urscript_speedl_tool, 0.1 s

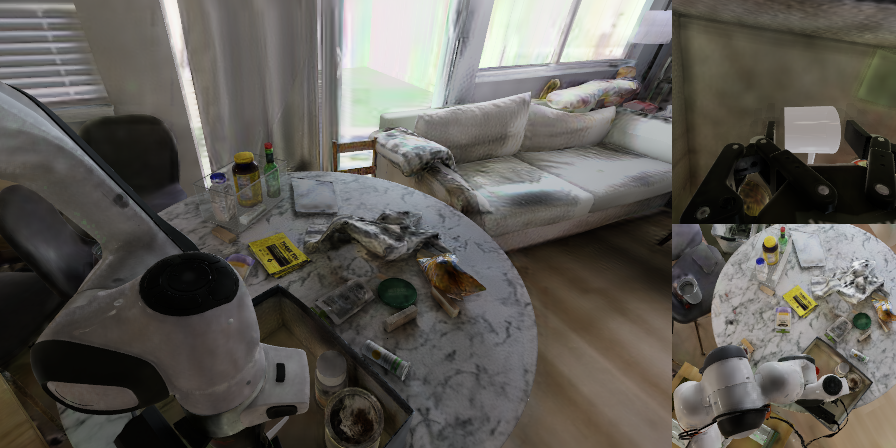R -114 527 188, -1 100 0, -78 0 62, 74. Camera 556, 1 57 82, 100 -1 0

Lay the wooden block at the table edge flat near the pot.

speedl(in_tool([-0.047, 0.080, -0.191, 0.02, -0.08, -0.02]), a=5)
rq_move(0)
